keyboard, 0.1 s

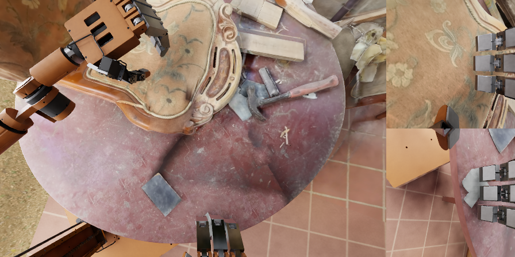R 15 542 -240, -17 98 -9, -77 -19 -60, 64, tips -133 -46 137, -166 -120 130, -144 -149 123, -118 -174 117. L -133 451 305, 7 100 4, 21 -6 98, 61, tips -132 58 131, -154 125 129, -129 152 129, -104 177 117. Camera 565, 1 98 21, 100 -1 0

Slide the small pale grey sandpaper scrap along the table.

R> s2 x1 L> x1
